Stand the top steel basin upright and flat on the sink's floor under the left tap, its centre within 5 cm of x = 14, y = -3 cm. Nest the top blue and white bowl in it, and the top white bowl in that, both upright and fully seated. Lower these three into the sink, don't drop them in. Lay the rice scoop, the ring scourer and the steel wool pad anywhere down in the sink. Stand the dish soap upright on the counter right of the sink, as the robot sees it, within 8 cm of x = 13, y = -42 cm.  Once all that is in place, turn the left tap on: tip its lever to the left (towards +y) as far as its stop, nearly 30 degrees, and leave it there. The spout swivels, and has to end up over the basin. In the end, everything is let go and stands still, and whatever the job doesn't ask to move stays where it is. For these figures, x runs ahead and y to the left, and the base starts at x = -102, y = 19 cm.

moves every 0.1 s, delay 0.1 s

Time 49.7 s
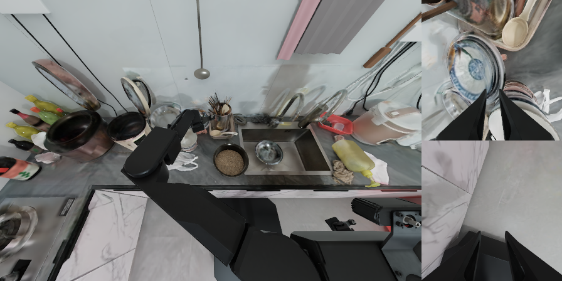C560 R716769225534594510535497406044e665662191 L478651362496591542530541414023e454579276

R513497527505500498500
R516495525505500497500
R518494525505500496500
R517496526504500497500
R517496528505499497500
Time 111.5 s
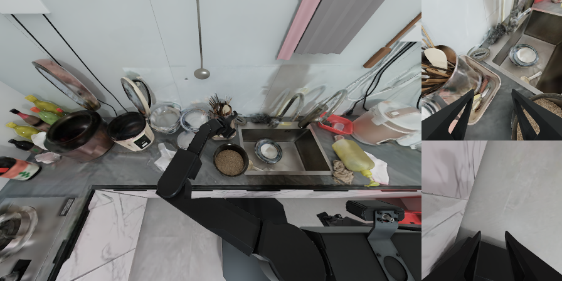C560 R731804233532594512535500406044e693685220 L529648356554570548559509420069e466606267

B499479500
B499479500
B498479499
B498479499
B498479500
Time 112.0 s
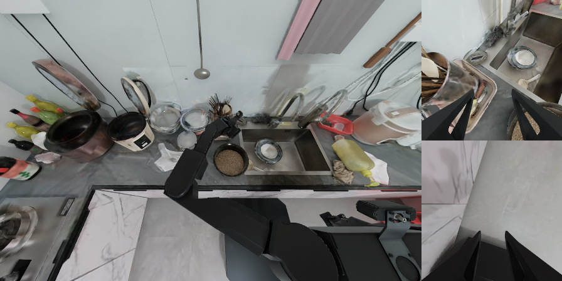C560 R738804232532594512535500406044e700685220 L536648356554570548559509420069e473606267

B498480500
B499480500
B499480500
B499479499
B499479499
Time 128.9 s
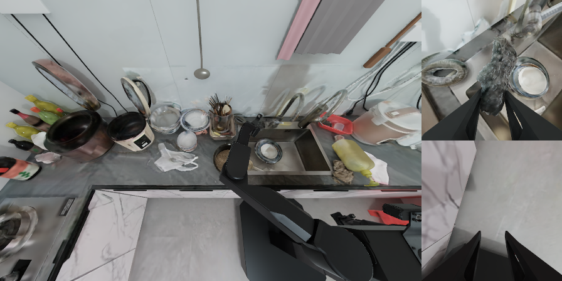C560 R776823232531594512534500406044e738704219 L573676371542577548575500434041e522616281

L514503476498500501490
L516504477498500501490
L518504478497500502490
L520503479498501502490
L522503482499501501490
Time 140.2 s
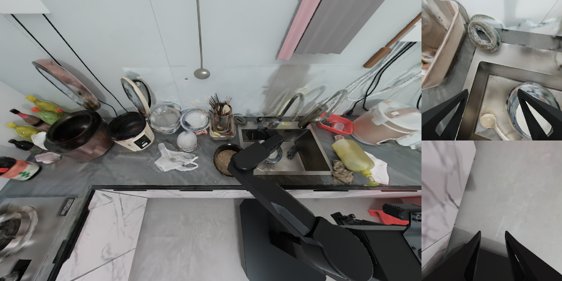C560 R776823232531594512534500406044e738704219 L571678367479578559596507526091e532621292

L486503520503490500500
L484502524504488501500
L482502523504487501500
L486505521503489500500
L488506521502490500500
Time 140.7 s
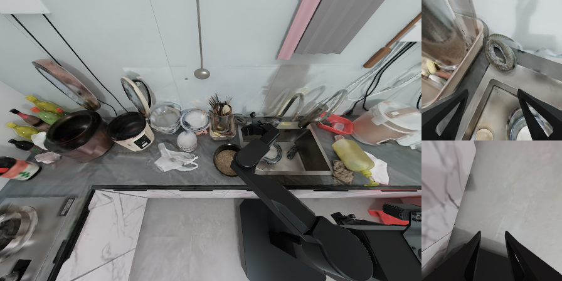C560 R776823232531594512534500406044e738704219 L563675376468573560590505543091e536623295

L491506520502491501500
L493506520502492501500
L496509518502493500500
L496510518502493500500
L498511516501494500500
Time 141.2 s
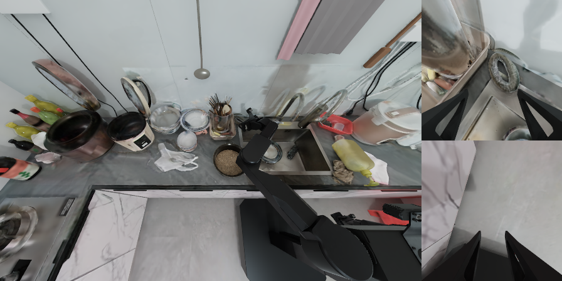C560 R776823232531594512534500406044e738704219 L558675387458570558582502557091e544626301

L500510516501495501500
L501510516501495501500
L501511514500495500500
L501510508499497500500
L499510507500497501500
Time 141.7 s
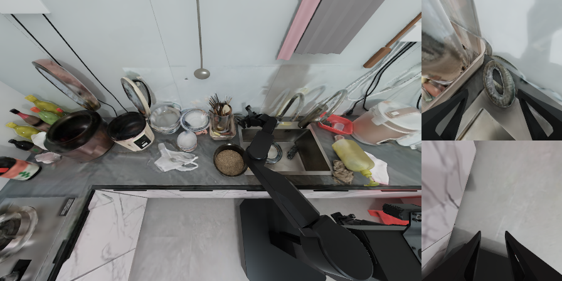C560 R776823232531594512534500406044e738704219 L558677395453568556578501563091e552628305

L499509507
L503511507500497500500
L504510504
L503510504
L501509505499499500500
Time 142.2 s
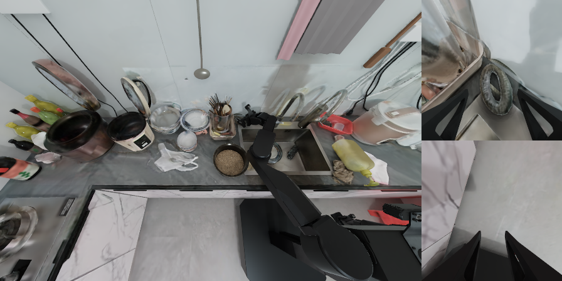C560 R776823232531594512534500406044e738704219 L558677399451567556575500566091e557629308

L501509506499497500500
L504508506
L504507503
L501506500
L500505499
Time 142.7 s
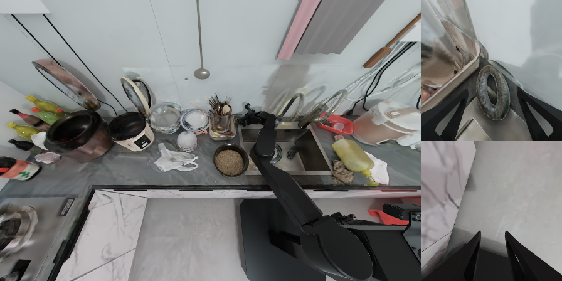C560 R776823232531594512534500406044e738704219 L558678401450567554574500568091e561629309

L501505499
L501505500
L501506500
L502505499
L503504499
L503501501
L502501501
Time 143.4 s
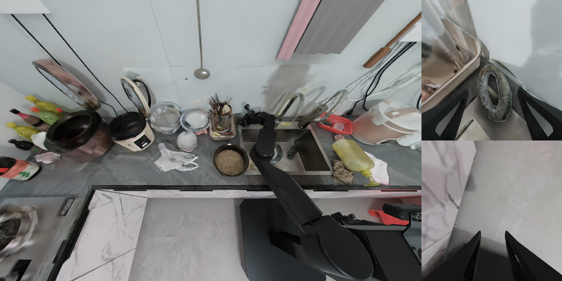C560 R776823232531594512534500406044e738704219 L557680401449568554573501568091e561630309

L502500500
hold
hold
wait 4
L497504502
L497507504501500500500
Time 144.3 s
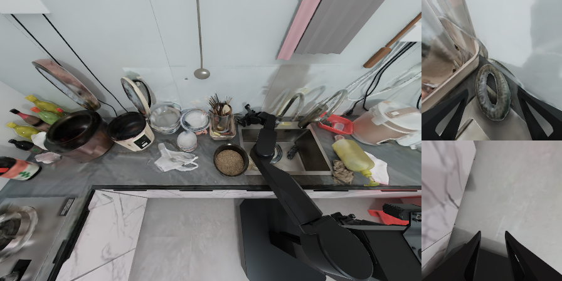C560 R776823232531594512534500406044e738704219 L558680401450567554574501567091e562630309

L493514504
L493521505
L496522504
L498520501
L499516501
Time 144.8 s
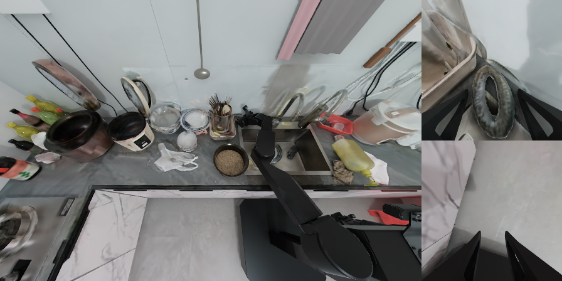C560 R776823232531594512534500406044e738704219 L556685404450567555574500567091e564633310

L499515500
L500510499500499500494
L502507499500499500494
L503504499500500499482
L503503499499500499486
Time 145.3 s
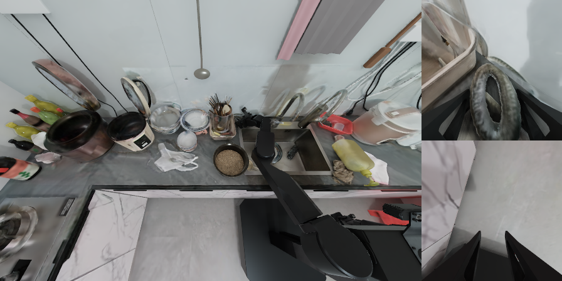C560 R776823232531594512534500406044e738704219 L554689404449566555573500568082e565636310

L502504498499500499480
L502503498500500500488
L502503498500500500481
L501504498499500499485
L500503498499500499485
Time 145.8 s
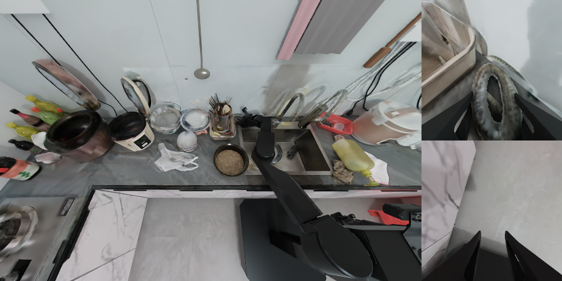C560 R776823232531594512534500406044e738704219 L555689404449566555573500568060e565636310

L499502498500500500485
L501497497
L502493496
L501485493
L498478491
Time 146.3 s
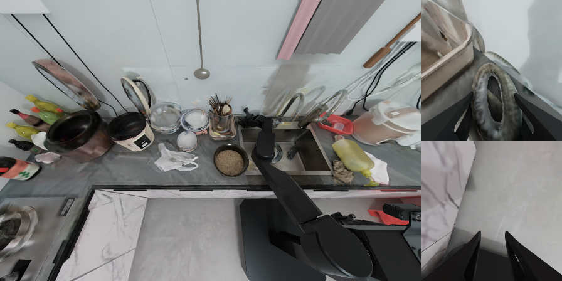C560 R776823232531594512534500406044e738704219 L558688402449567555574500568060e564635310

L500474491
L503469492
L503474498
L500483502
L496490502
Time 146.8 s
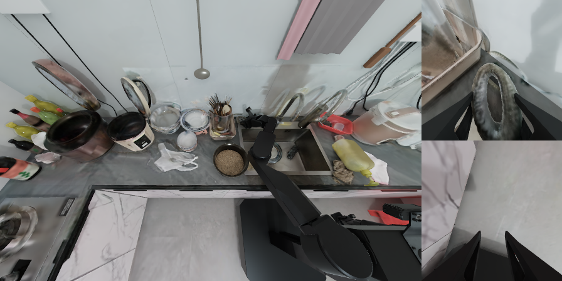C560 R776823232531594512534500406044e738704219 L560682397450567554574501567060e558633308

L494491502
L494491501
L494491501
L495491502
L496494501
L498498500
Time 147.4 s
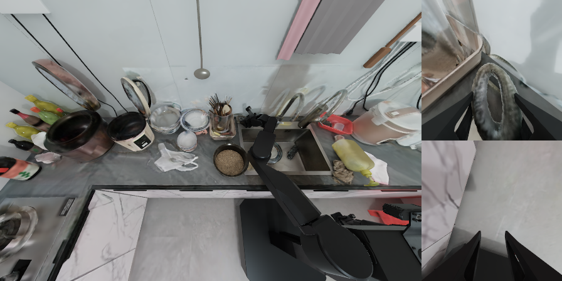C560 R776823232531594512534500406044e738704219 L559680398449566555574500568060e558632308

hold
hold
hold
hold
L502501497499502500490
L503500495499504499490
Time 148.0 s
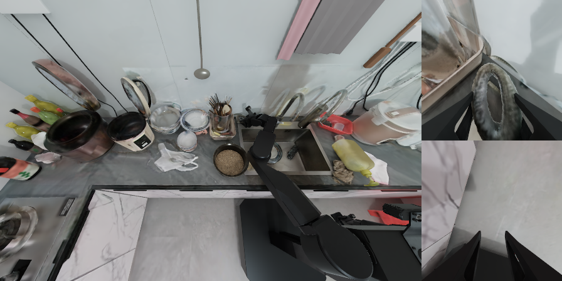C560 R776823232531594512534500406044e738704219 L559680397449566555574500567059e557631307

L504498491499507499490
L506497489499508499490
L508497487499510500490
L511497487498511500490
L512497486498511499490
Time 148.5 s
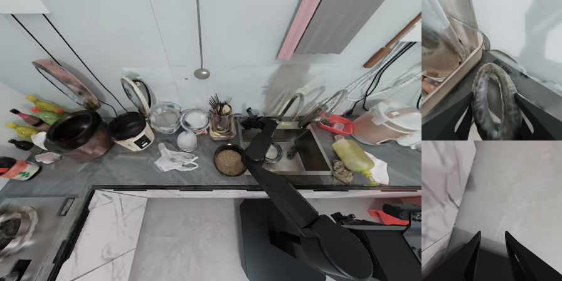C560 R776823232531594512534500406044e738704219 L560680393455568558580501560059e550630304

L511496486499511499490
L511497484498512499490
L510498483498512499490
L511497482498513499490
L513498480497514499490
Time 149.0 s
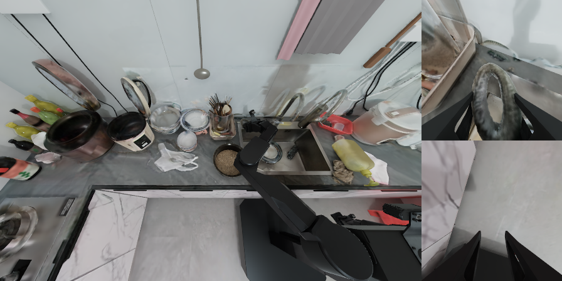C560 R776823232531594512534500406044e738704219 L564678385470571563591502541059e539627298

L513499479497515499490
L514499478498516499490
L514501477497516499490
L514502477497516499490
L514501480498515500490
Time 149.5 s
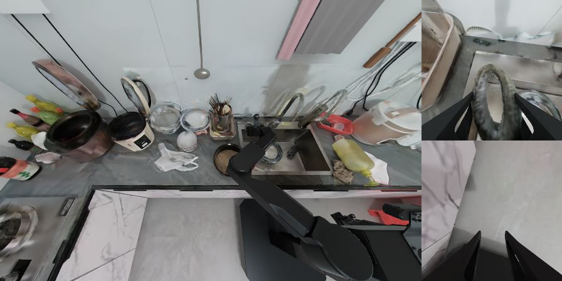C560 R776823232531594512534500406044e738704219 L571679374489576564599502515059e530623290

L513502480498515500490
L513502482498514500490
L511501482498513500490
L511501484498514500490
L511501483498514499490
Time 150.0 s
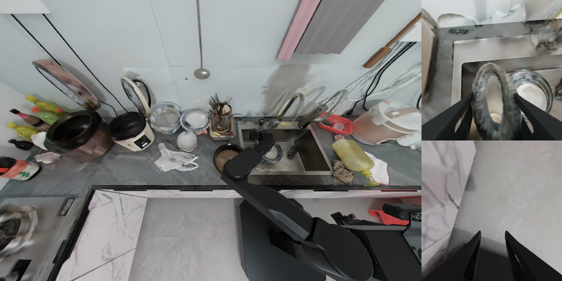C560 R776823232531594512534500406044e738704219 L578680364507580560599500488059e524621284

L513502483498513500490
L516502483498514500490
L524502483499515499490
L526503483498515499490
L531504484498514500490
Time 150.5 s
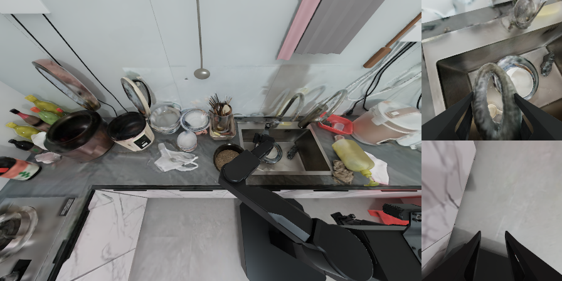C560 R776823232531594512534500406044e738704219 L587682354524582552593496463059e521621281

L534504489499512500490
L537502491499512500490
L543503491499512500490
L544503491499512500490
L545503491499512499490
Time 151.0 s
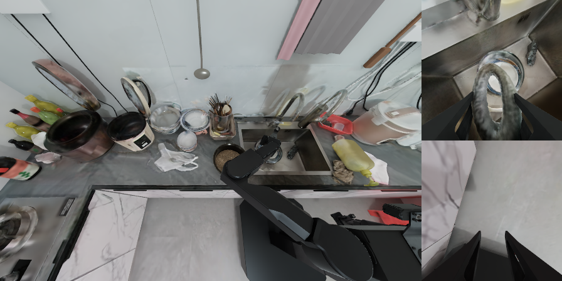C560 R776823232531594512534500406044e738704219 L600683348533584543585494448059e525621284

L532502494500508499490
L531504493499508500490
L537505491498510500490
L546506490498512499490
L532505494499508499490
